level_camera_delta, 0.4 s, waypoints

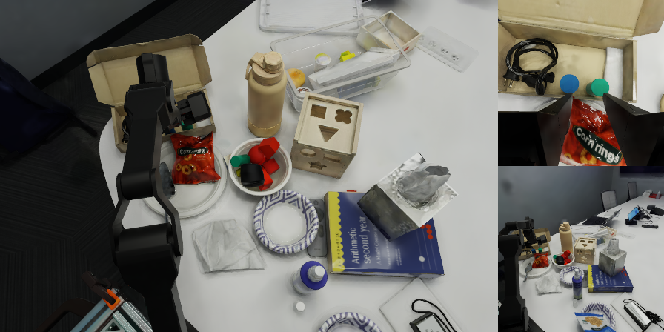R -188 665 439, -7 89 46, 94 -9 32, 38. Camera 761, 0 90 43, 100 0 0

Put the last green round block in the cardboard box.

R562494468508456467501
